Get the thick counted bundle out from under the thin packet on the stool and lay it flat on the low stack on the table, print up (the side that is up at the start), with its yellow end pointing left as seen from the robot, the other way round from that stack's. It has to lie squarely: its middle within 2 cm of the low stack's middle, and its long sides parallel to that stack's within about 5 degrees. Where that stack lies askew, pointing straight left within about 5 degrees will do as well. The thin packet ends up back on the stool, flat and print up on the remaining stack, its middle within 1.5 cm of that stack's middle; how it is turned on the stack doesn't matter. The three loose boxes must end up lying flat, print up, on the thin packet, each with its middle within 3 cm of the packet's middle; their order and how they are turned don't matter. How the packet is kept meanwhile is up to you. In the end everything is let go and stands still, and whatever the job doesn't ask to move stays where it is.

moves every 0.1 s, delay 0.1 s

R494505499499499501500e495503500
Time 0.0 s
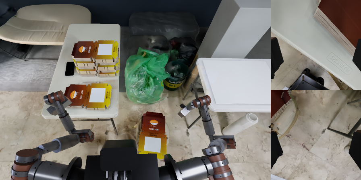C557 R605795395502596527576481563072e638770325 L374779388497596528573483567072e411767330

R476520497496496502500e483509500
R451537492492492503500e467516501
R426549485489487504500e451521501
R405553477488482504500e438522500
R390549468489478503500e429518499
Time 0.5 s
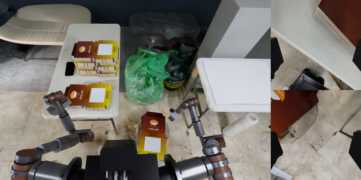C557 R581813389496599513567493574072e624776324 L374779388497596528573483567072e411767330

R382540461492474502500e426513497
R383529457495472501500e427506496
R391517456498473500500e431500496
R408507461500475499500e442496496
R432501469502480499500e456494497
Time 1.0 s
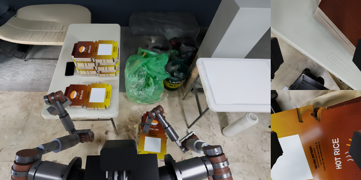C557 R525830366493600499527503596072e589781320 L374779388497596528573483567072e411767330

R460499482502488500500e475496498
R485499493501495500500e491498500
R498499500
hold
hold
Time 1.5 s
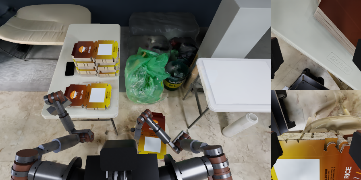C557 R511830358493600500513501599072e578780319 L374779388497596528573483567072e410766330

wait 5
R499505500 L499495503501502499500
R498510500 L497489505501505498500
R498512499 L496487506501506498500
R498512499 L496487506501505499500
R497511499500500501500 L497487506501505499500
